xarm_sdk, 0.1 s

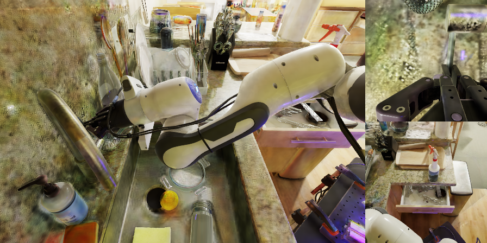R 728 621 290, 57 71 -41, -78 62 1, 9. Camera 265 615 662, 58 -44 -68, -59 -81 2
arm.set_servo_cartesian([728.2, 620.6, 290.3, 179.2, 65.5, -129.3])
arm.set_gripper_position(88)

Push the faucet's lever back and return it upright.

arm.set_servo_cartesian([722.5, 612.9, 293.1, 180.9, 72.6, -127.4])
arm.set_gripper_position(0)
